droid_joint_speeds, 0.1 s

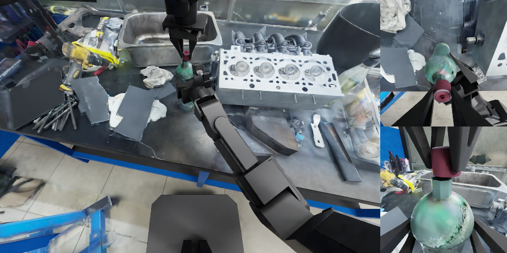R joints -16 -1 33 -91 -6 -9 15, 623 40 171, 91 42 0, 42 -91 0, 70. L joints 98 -13 -104 81 115 53 -71, 618 35 255, 0 0 -100, -20 -98 0, 24. Torso joints 13. Base. Camera 219 24 515, 50 0 -87, 0 -100 -1

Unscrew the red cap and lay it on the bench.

[0.01, 0.00, 0.00, 0.01, 0.01, -0.01, -0.01, 0.70, 0.03, 0.01, -0.02, -0.02, -0.01, 0.00, -0.03, 1.00, 0.000, 0.000, 0.000, 0.00]
